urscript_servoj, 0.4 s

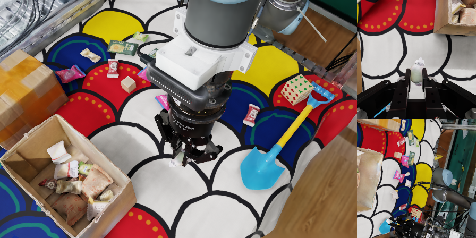R joints 10 -80 83 -102 -90 10, 587 209 195, 17 2 -98, 2 -100 -2, 20. Camera 784 327 744, -41 -28 -87, -62 79 4
servoj([0.1661, -1.4018, 1.4414, -1.7750, -1.5749, 0.1766])
rq_move(198)

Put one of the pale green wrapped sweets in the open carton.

servoj([-0.0052, -1.1629, 1.0825, -1.6497, -1.5418, 0.0069])
rq_move(203)
